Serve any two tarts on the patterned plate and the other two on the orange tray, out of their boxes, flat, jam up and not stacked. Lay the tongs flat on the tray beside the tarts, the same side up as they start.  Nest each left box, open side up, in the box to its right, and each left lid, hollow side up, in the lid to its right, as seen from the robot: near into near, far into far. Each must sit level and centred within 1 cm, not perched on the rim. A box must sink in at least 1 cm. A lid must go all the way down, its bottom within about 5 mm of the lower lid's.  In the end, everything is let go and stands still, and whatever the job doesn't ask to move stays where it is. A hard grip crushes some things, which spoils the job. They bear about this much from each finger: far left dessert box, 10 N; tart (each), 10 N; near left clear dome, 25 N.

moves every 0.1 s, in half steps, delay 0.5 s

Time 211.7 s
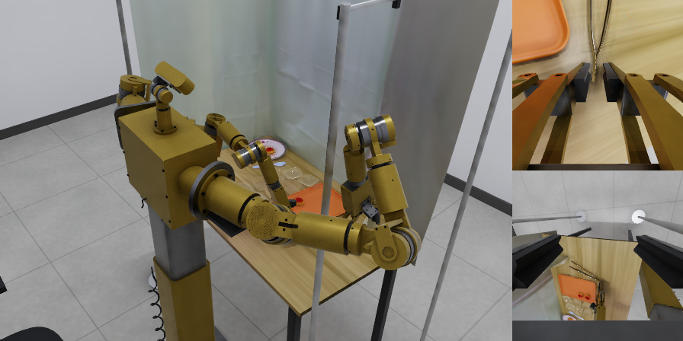C535 R582743517521596518422528443092e587693455 L542819599535592483529472408015e465734667

L499500502500500500494
L500498500500500500494
L498484496
L499466494
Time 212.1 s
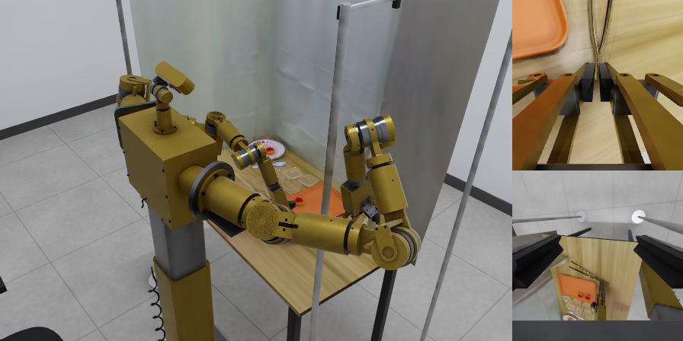C535 R582743517521596518422528443092e587693455 L541820598535592483529472408006e466732668

L501460496
L500460497
L500478500
L503492500
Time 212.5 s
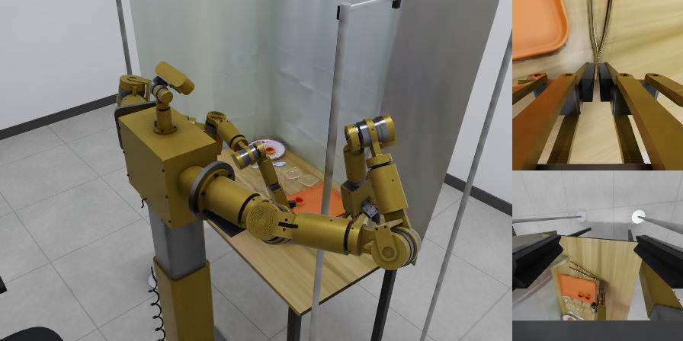C535 R582743517521596518422528443092e587693455 L541820599535592483529472409006e466732668

hold
hold
hold
hold
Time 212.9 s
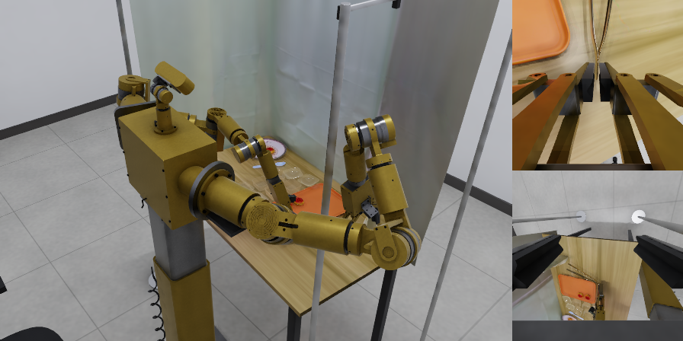C535 R582743517521596518422528443092e587693455 L541813599535592483529472409006e467728668

L502502514500492500494
L506504526500484500494
L511502543498470499494
L514500555498456499494
L515498558498452499494
L514496555500454497494
L516496556500454497494
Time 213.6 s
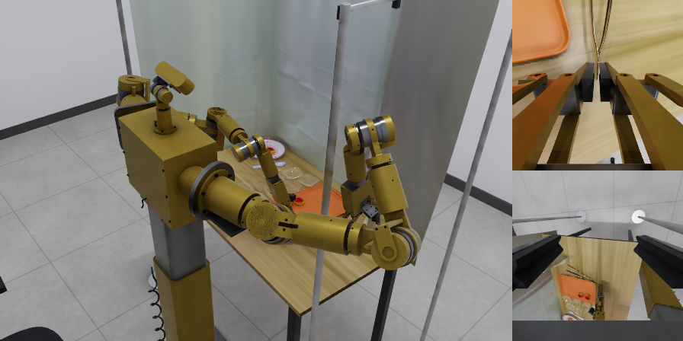C535 R582743517521596518422528443092e587693455 L541812599536592484533472410006e467728669

L518494557498454499494
L513516544498464499494
L507538525498476499494
L501540513499488502495
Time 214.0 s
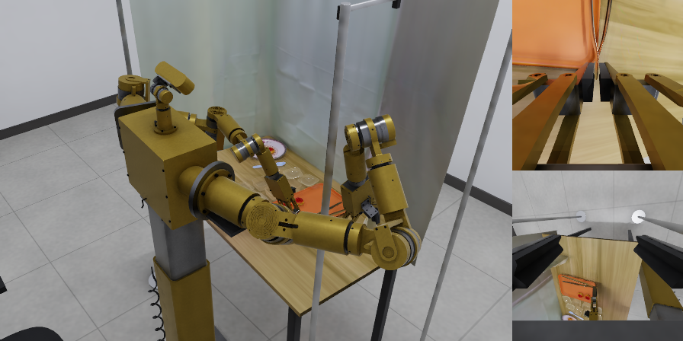C535 R582743517521596518422528443092e587693455 L545812611540591495560470426006e467728670

L498532506
L498518503
L499506502e503492500
Le503488500
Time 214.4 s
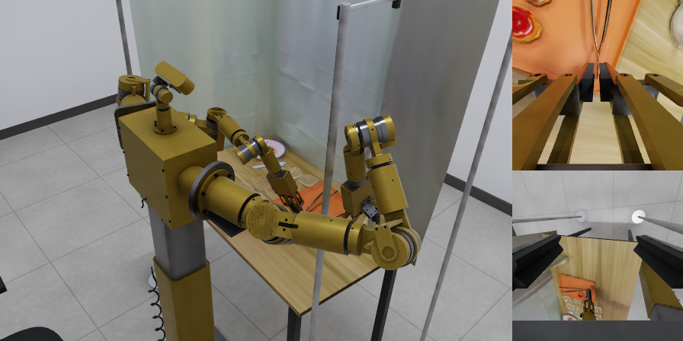C535 R582743517521596518422528443092e587693455 L548813623541591507579468448006e467729669

L504498505
L502500501
hold
hold
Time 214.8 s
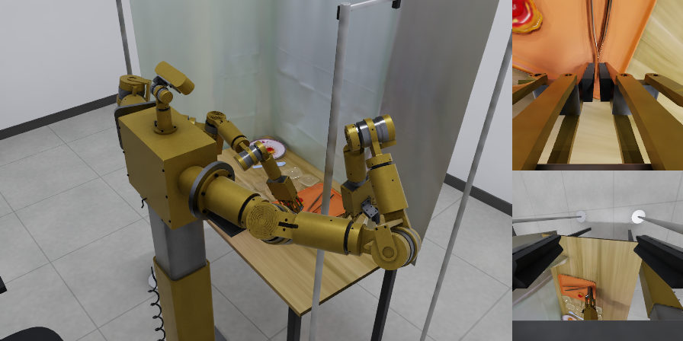C535 R582743517521596518422528443092e587693455 L548819623540591508581468451006e466732668

hold
L500500500500500500514
L498500499500500500512
L500500500500500500510
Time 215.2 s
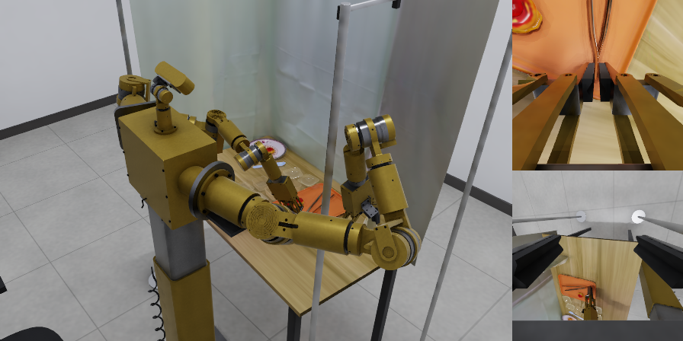C535 R582743517521596518422528443092e587693455 L548819624540591508581468451006e466731668

hold
hold
hold
L494484498
L485468497
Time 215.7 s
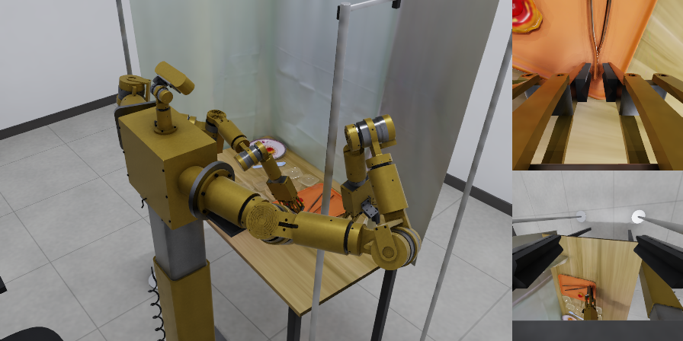C535 R582743517521596518422528443092e587693455 L548819623540591508581468451016e466731668

L464456516499504504540
L446452537500506507540
L435466562499510512540
L428484581500514517539
L425490589499512519527
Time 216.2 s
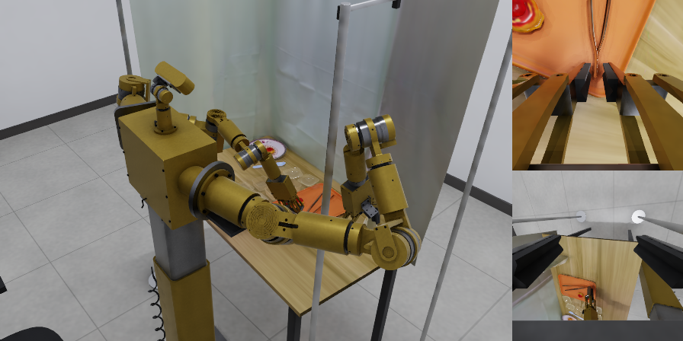C535 R582743517521596518422528443092e587693455 L546816623540591508581469451016e466729671

L426488592497510518513
L426490592498510516500e469528586
L424490591500510517500e465534578
L418496582496512519500
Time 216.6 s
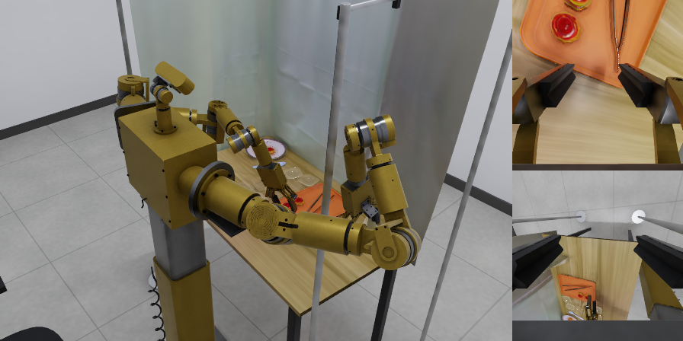C535 R582743517521596518422528443092e587693455 L534810632533594505580475445066e466727683

L423492585497512518500
L424492591500510517500
L422492589500510517500e456522560
L432512577498508516500e456538547
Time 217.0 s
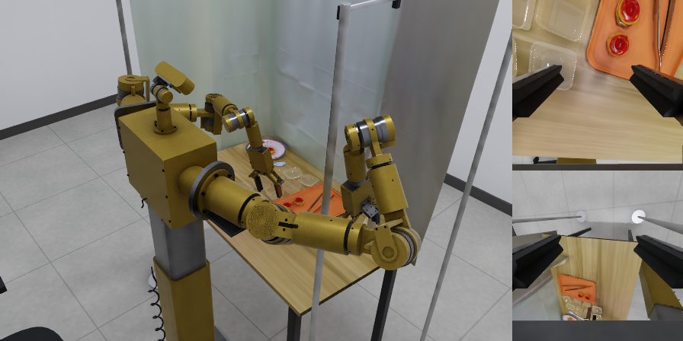C535 R582743517521596518422528443092e587693455 L517807651521598503577486438085e462728703

L440534558497508515500
L465540534499504509500
L491538513
L498522503
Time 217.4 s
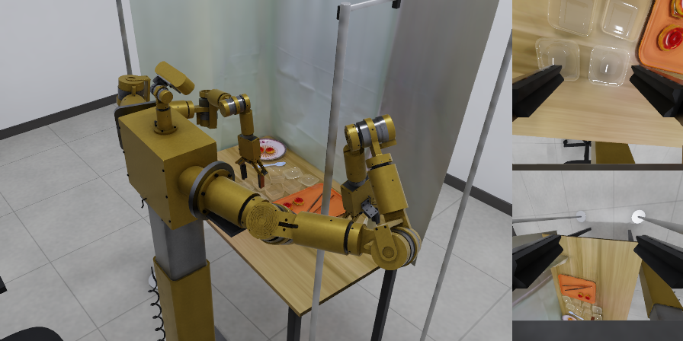C535 R582743517521596518422528443092e587693455 L500806668507600501571496430085e454731717

L496506502
hold
hold
hold
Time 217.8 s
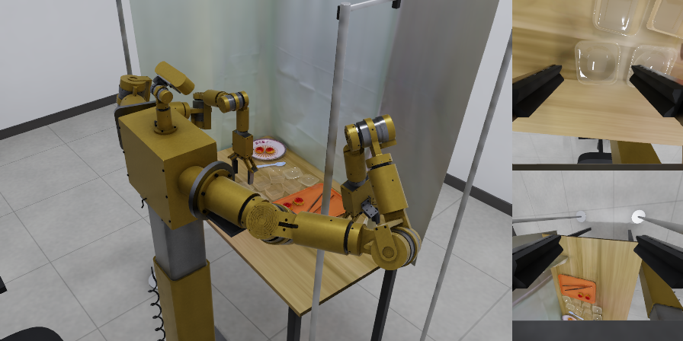C535 R582743517521596518422528443092e587693455 L490811679499600499568501427085e447737724

L502522501500500497500
L503542502498500496500
L497548500
L496548502
L497530500
L497516500e492518497
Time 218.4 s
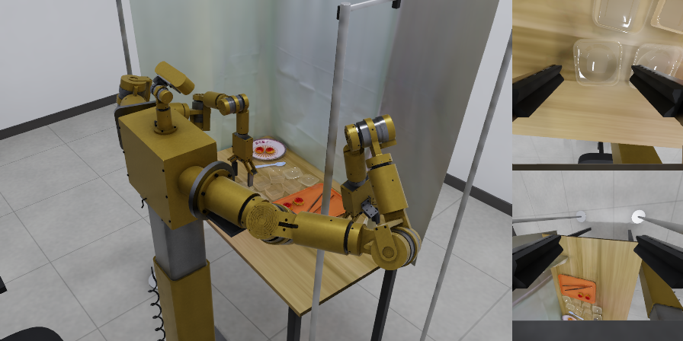C535 R582743517521596518422528443092e587693455 L490814679499600499568500427085e446739724

L497506500498500499490e494514498
L497502498497498500490
L498500499500500500493
hold
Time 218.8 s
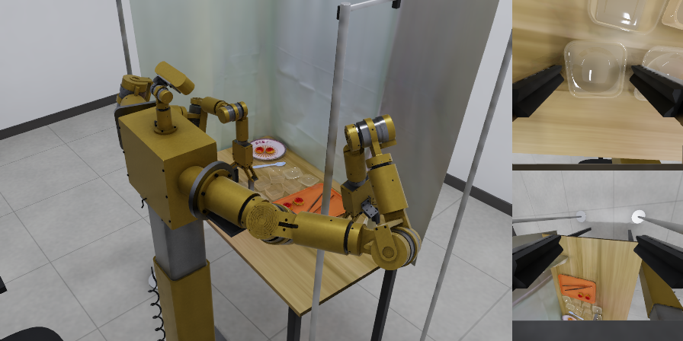C535 R582743517521596518422528443092e587693455 L491823679500600498568499427085e443744725

hold
hold
hold
hold
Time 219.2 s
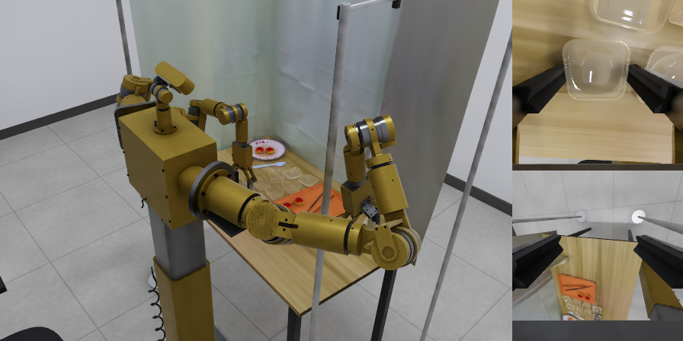C535 R582743517521596518422528443092e587693455 L491824679500600498568498427077e442746725

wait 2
L500480500
L500460497
L524450473500502500500
L545450451503506500500
L562480429504510498500
L575508411502514497500e559502402
L552514432503510500500e540510418
L529512450500504500500
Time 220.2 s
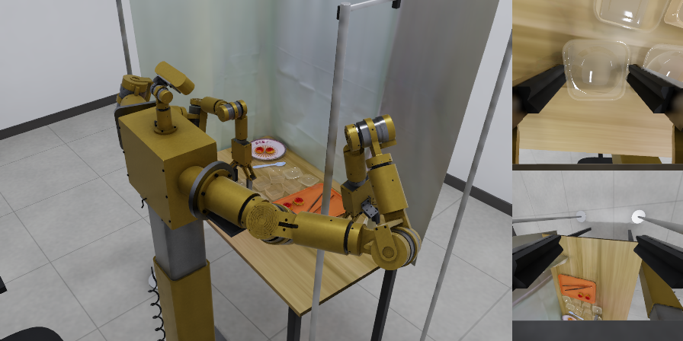C535 R582743517521596518422528443092e587693455 L491819679500600498568499427077e444744723

L515504476
L503500492
hold
hold
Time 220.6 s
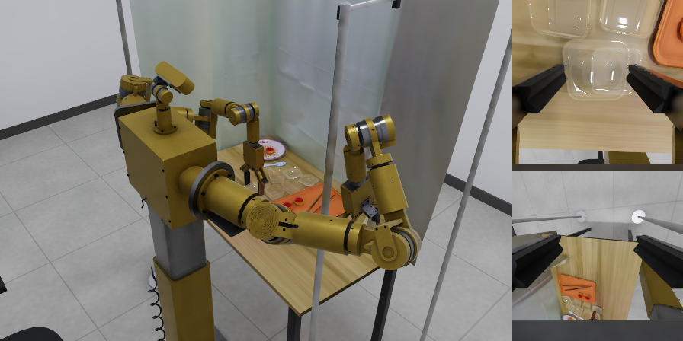C535 R582743517521596518422528443092e587693455 L504816665501600500563500422077e455739710

hold
L498510499497500500500
L498520499494498501500
L496524502
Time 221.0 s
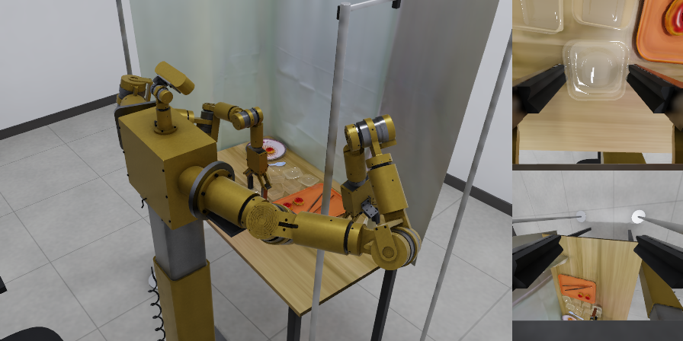C535 R582743517521596518422528443092e587693455 L506817661501600500562500422077e458740704

L496524502
L497514500
L499504502
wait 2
L500500500499500502509
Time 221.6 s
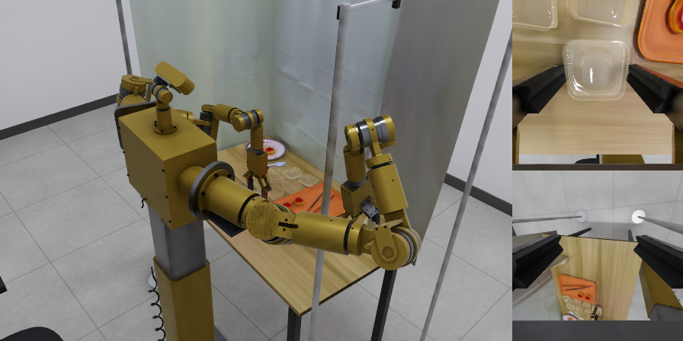C535 R582743517521596518422528443092e587693455 L506821660501600498562498422077e457742705

L500500500500500503509
L500500500500500500507
hold
hold
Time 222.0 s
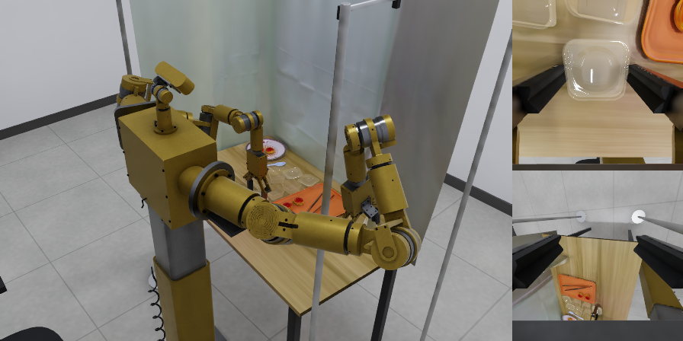C535 R582743517521596518422528443092e587693455 L506822660501600498562498422077e456743705

hold
hold
L500482497
L501464496
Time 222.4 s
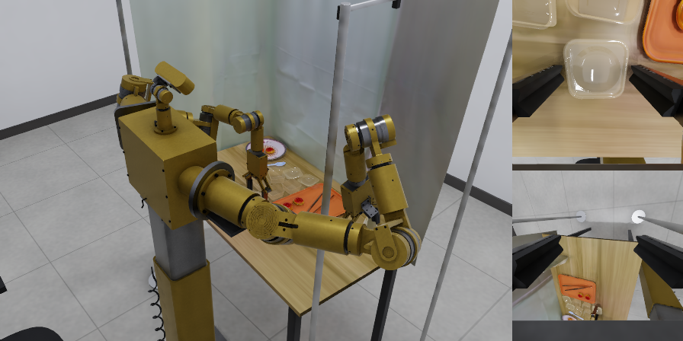C535 R582743517521596518422528443092e587693455 L506822660500600498562498422085e457743705

L508444526500502500460
L513430557500502500460
L518444567501524498460
L517464565500548497469e494484525
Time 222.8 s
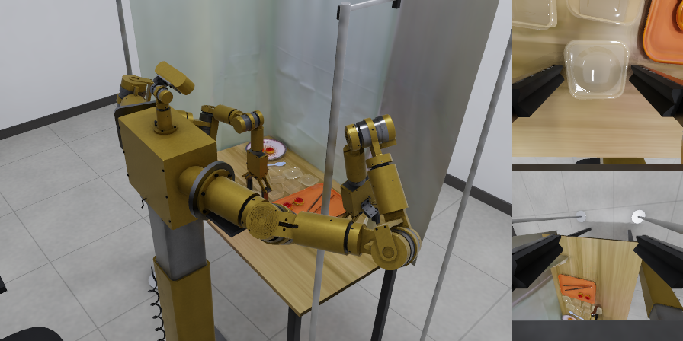C535 R582743517521596518422528443092e587693455 L505822660500600498563498422085e457742705

L511482545500556497486e494498515
L506496526501558498500
L505498524501560498500
L505498524500560500500
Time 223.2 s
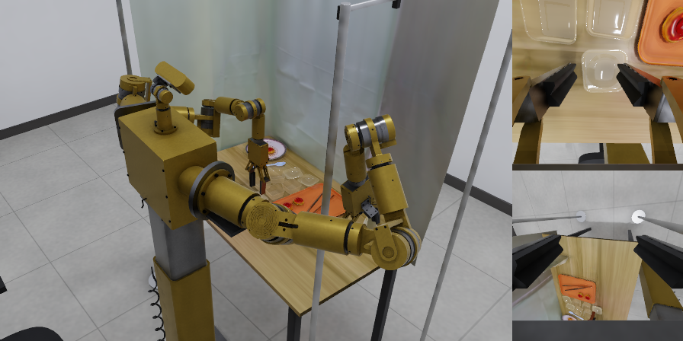C535 R582743517521596518422528443092e587693455 L507811666499600498558499418047e457736708

L504498525501560498500
L504496525501560498500e496506505
L504496525501560498500e496508502
L507498518498560499500
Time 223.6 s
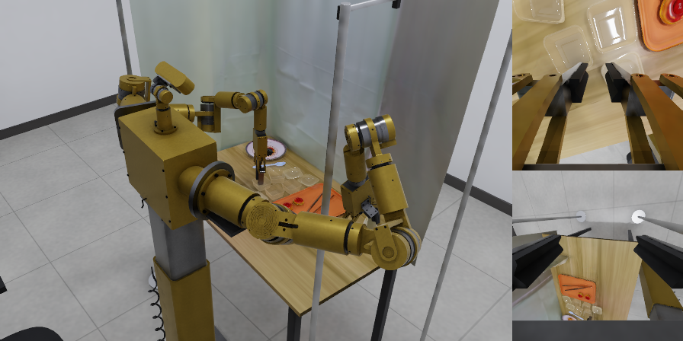C535 R582743517521596518422528443092e587693455 L508807675500600499516499401024e456734712

L505500524500560500500
L504498525501560498500
L502512524501558498500
L502526524503554500500e490522503
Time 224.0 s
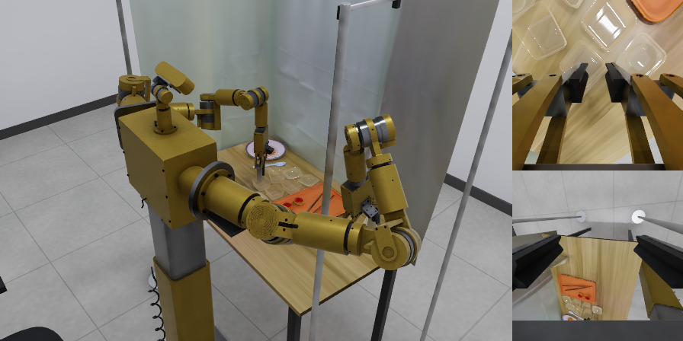C535 R582743517521596518422528443092e587693455 L510806681500600500469500405024e455733714

L501534516502530501500e492530497
L498540499499508502500
L498524499
L497506500
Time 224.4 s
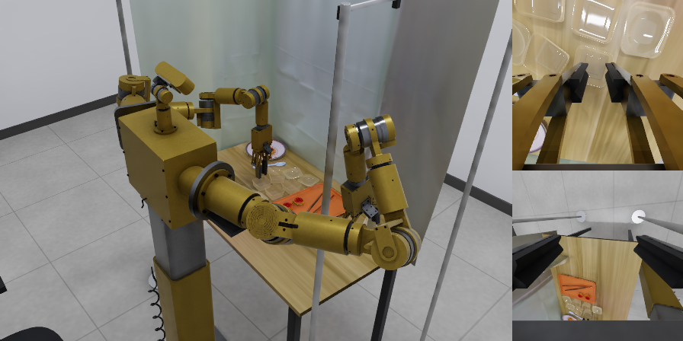C535 R582743517521596518422528443092e587693455 L510807685500600500428500431024e455733716

hold
hold
L501510496500504500500
L501518491500506500500
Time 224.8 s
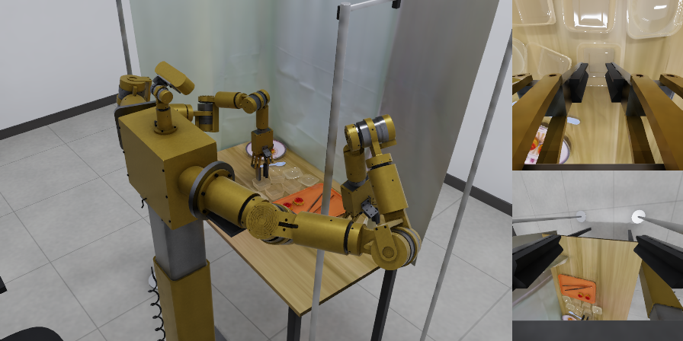C535 R582743517521596518422528443092e587693455 L511813688500600501416500446024e453736716

L498522496500502500508
L498524503500500500508
L498516503500500500506
L497506500
L500502500500500500509
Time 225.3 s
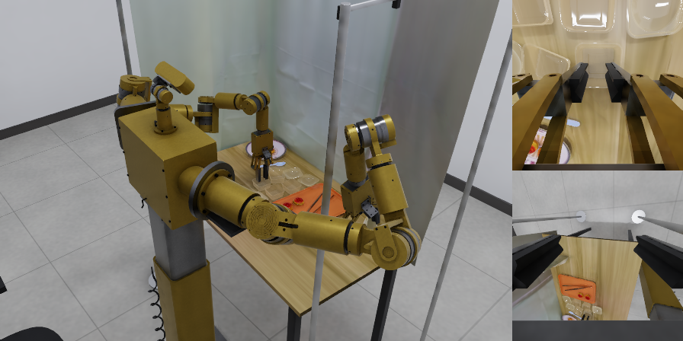C535 R582743517521596518422528443092e587693455 L511814688500600501415501448024e453737716

L500502500500500500509
L500500500500500500506
hold
hold
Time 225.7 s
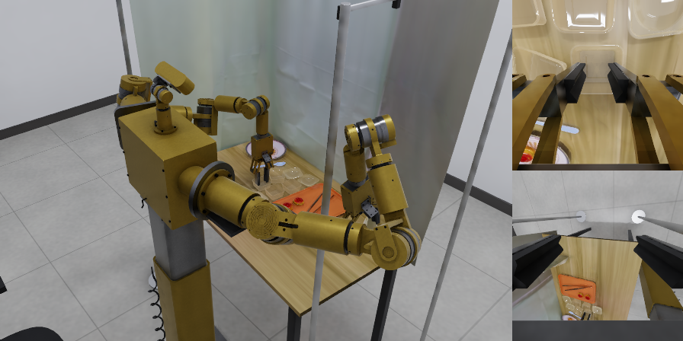C535 R582743517521596518422528443092e587693455 L511818687500600501414501448031e452739716

hold
hold
hold
hold
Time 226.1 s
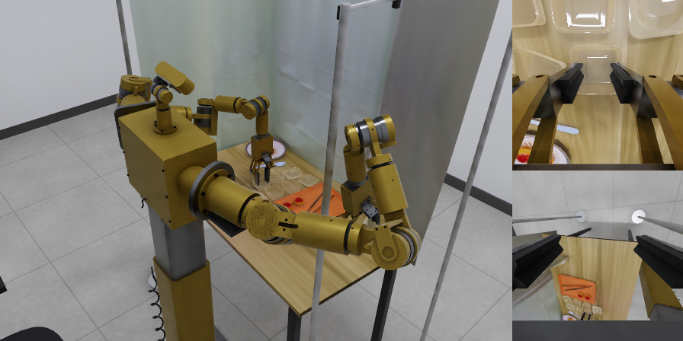C535 R582743517521596518422528443092e587693455 L511818687501600501414501448037e452739716

hold
L500482497
L499464494
L520444480499498492500
L536430464496496485500
L554460443495494476500
L570494427494492471500e502540474
L547508443495496479500e499544474
L525508459495498486500
L511504481498498493500
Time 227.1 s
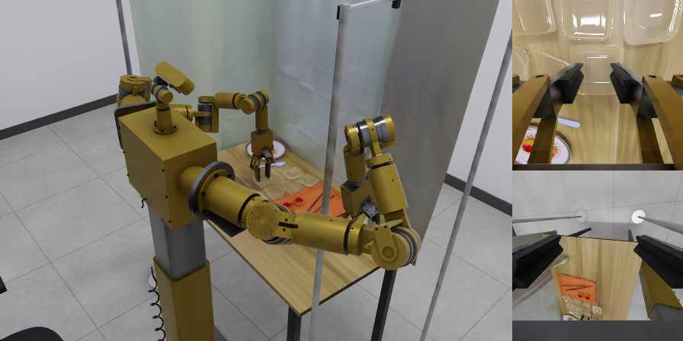C535 R582743517521596518422528443092e587693455 L513810685504600500416503447037e453737715

L501502496
hold
hold
L498508503
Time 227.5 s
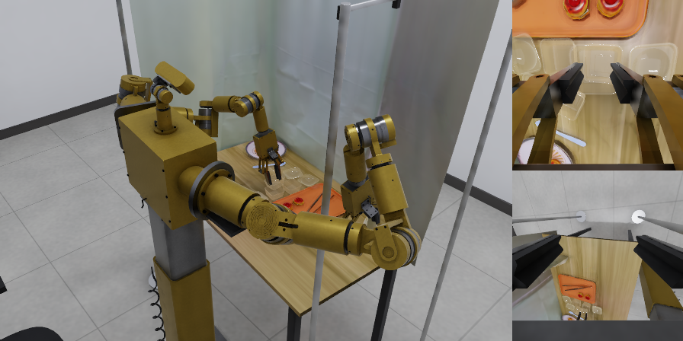C535 R582743517521596518422528443092e587693455 L524807672521598497420516443037e454740712

L495518506
L495518506
L498514503
L490506503
L480502503
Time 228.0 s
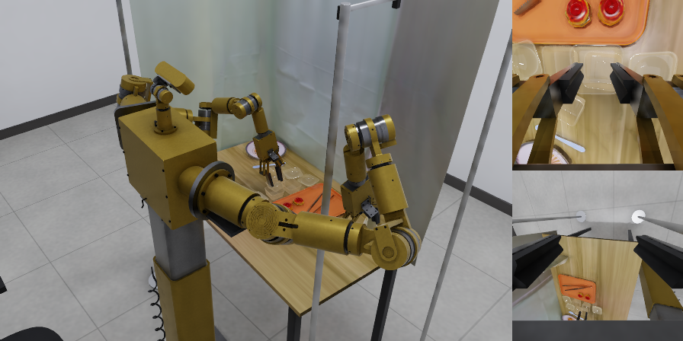C535 R582743517521596518422528443092e587693455 L525807671523597496420517442037e454742711

L489504502503500512500
L501506498504500525500
L513502492506500526500
L515506493506500526500
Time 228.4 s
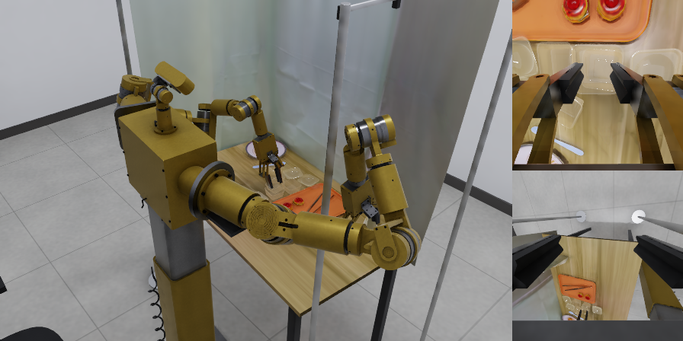C535 R582743517521596518422528443092e587693455 L524810672523597496420517442037e453743712

L512502494502500514500
L507496498
L502496497
hold
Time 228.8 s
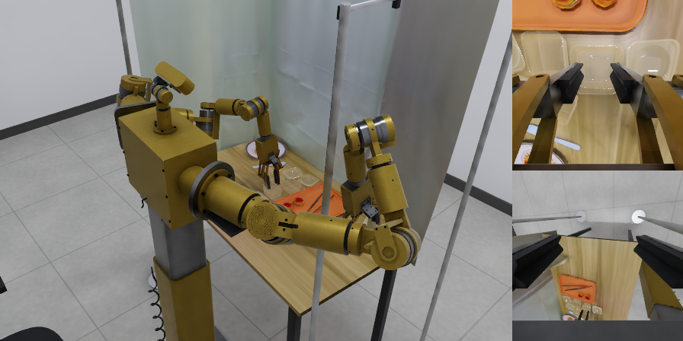C535 R582743517521596518422528443092e587693455 L522812673511599498419508442037e457739707

hold
hold
hold
L500500500500500500494
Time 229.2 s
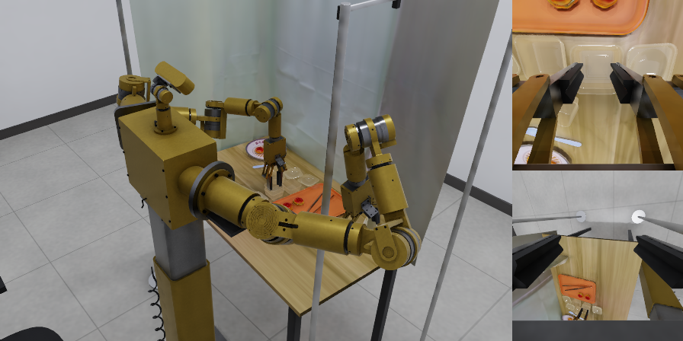C535 R582743517521596518422528443092e587693455 L524813672502600500418501442037e462733698

L500500500500500500494
L500500500500500500495
hold
hold
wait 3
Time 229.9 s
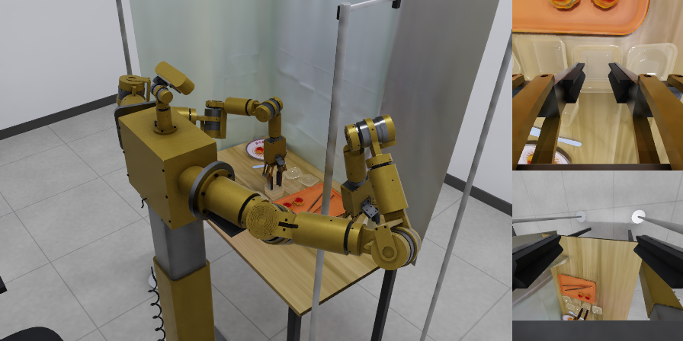C535 R582743517521596518422528443092e587693455 L524813672502600500418501442032e462733698

hold
L500484500
L501468498
L506464519500478500492
L507464542500456500492
L508478553500446500495
L512492558500442500500
L510498557500440500500
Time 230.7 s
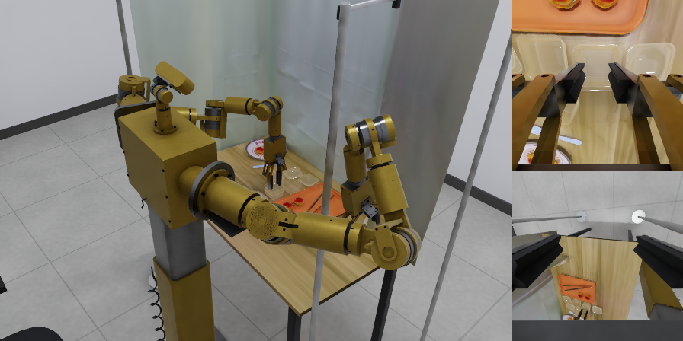C535 R582743517521596518422528443092e587693455 L524810672502600500418501442032e463731698

L509498559500438500500
L506500559500440500500
L508500558500440500500e499502502
L506520554499444502500e501512496
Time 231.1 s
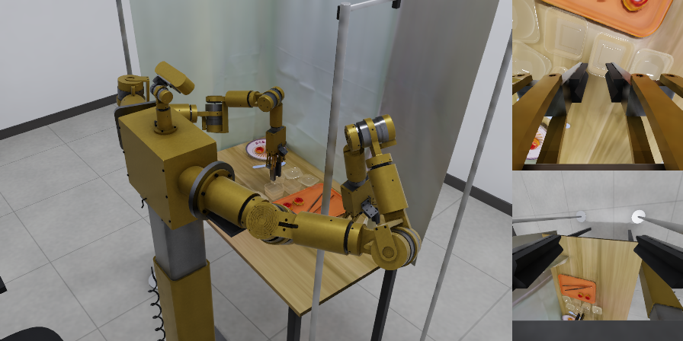C535 R582743517521596518422528443092e587693455 L525805680501600500442501419024e463728700

L501540546499448502500
L498542523499472502500
L497538508499492502500
L499522502
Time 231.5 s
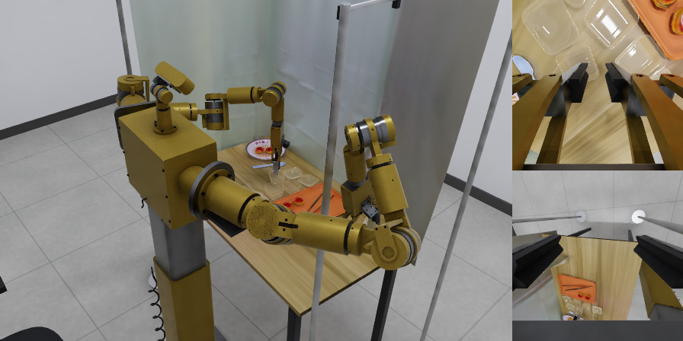C535 R582743517521596518422528443092e587693455 L527805693501600501485501401024e462727703

L497506500
hold
hold
hold
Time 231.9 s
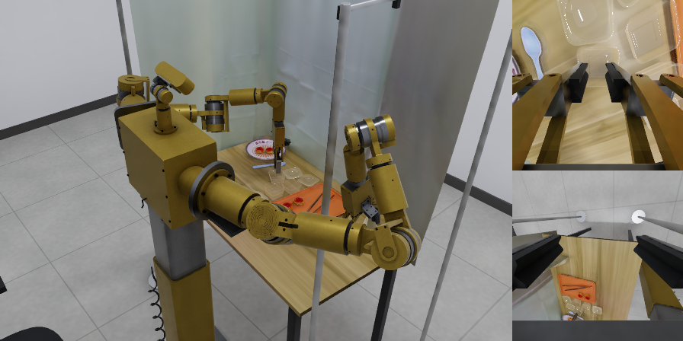C535 R582743517521596518422528443092e587693455 L528811701501600501515500401024e462729702

hold
L498508496
L496518492
L496524495500502500508
L497524498500502500508
L497516500500502500506
L497508500
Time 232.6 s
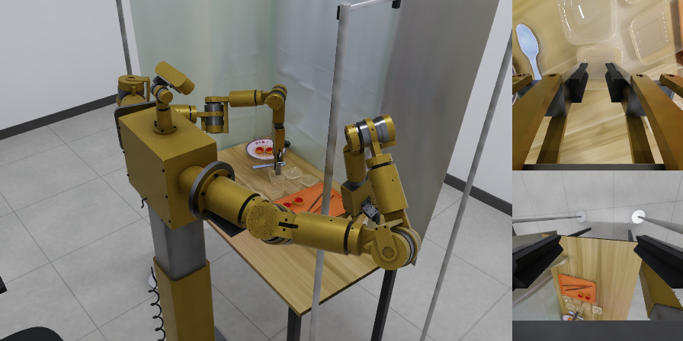C535 R582743517521596518422528443092e587693455 L528813701500600501515500401024e462731702

L500504500500500500509
L500502500500500500509
L500500500500500500506
hold
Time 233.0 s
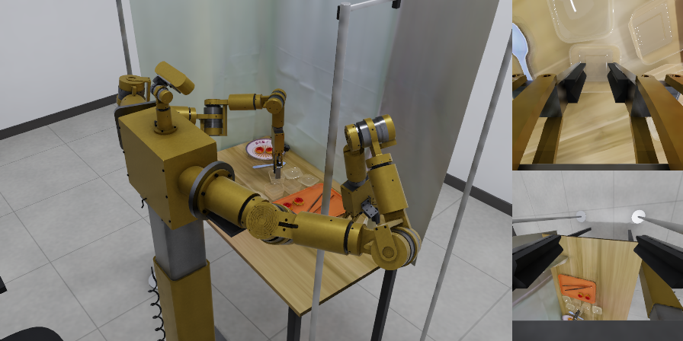C535 R582743517521596518422528443092e587693455 L528817699501600501514500401030e461734702

hold
hold
hold
hold
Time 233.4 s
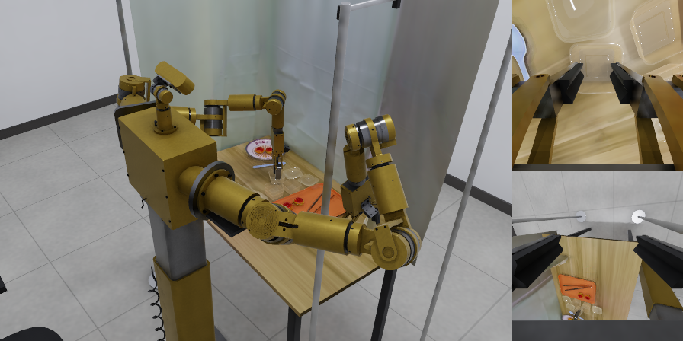C535 R582743517521596518422528443092e587693455 L528818700501600501514500401037e461734702

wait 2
L499484502
L500468500
L514446488498490496500
L523430475496480492500
L543456455495466484500
L558490438494452478500
L553504434491452481500
L550506435491456481500
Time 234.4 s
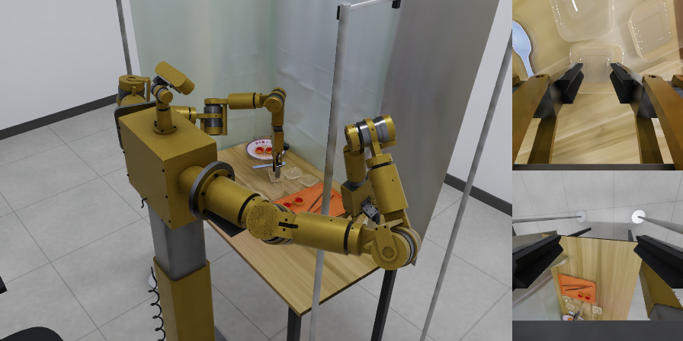C535 R582743517521596518422528443092e587693455 L527814699501600500516500401037e461733703

L534504453495470486500e499534474
L517504470496484492500e500524480
L508502479497492498500
L500502493
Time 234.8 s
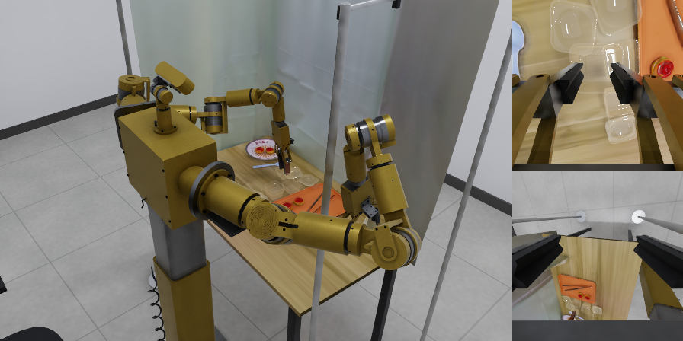C535 R582743517521596518422528443092e587693455 L537806690513599498545492411037e461733702

hold
hold
hold
L498510503
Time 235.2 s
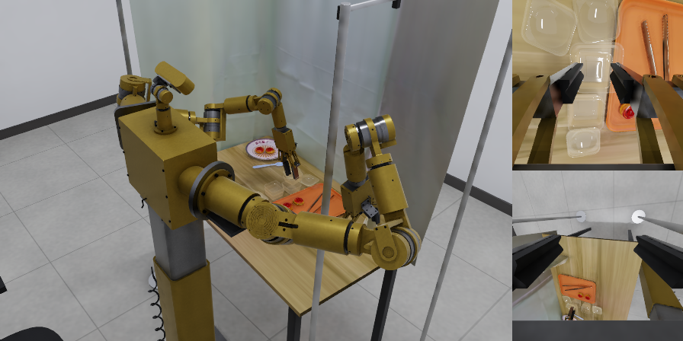C535 R582743517521596518422528443092e587693455 L544807682523597498561484422037e461738699

L496520505
L496520505
L496516505
L489506502
L480502500
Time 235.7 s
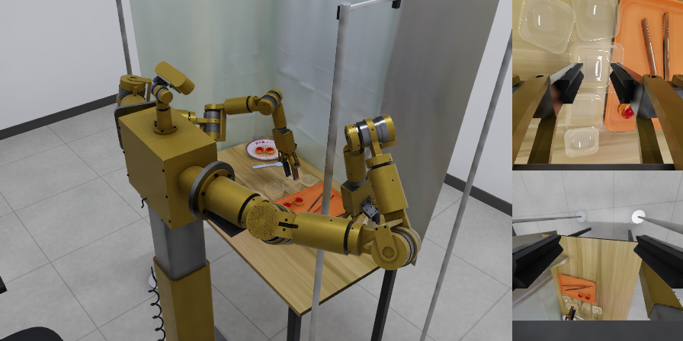C535 R582743517521596518422528443092e587693455 L544807681522597498561484423037e461738698

L491504499502500511500
L502506497502500524500
L511502495503500520500
L514500495503500512500
